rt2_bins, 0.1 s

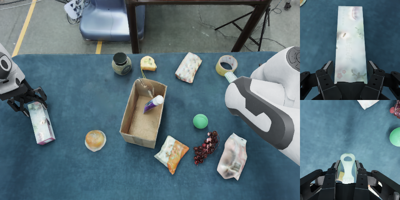R 578 -365 179, 20 -7 -98, -26 96 -12, 28. L 533 495 42, -45 -23 -86, -45 89 0, 67. Camera 248 -17 867, 39 2 -92, 3 -100 0

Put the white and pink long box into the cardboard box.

0 126 137 136 122 130 136 254 127 127 126 128 128 128 52
